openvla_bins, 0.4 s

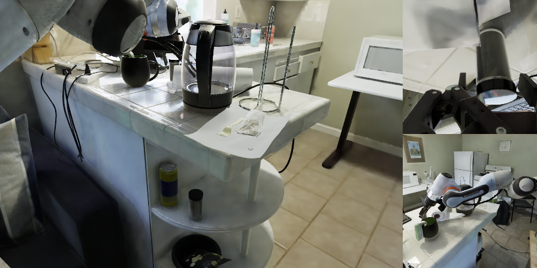R -106 -282 1059, 8 49 87, -98 -10 15, 66. Camera 281, 3 -90 -43

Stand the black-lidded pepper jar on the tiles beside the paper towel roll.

128 115 116 128 128 128 200
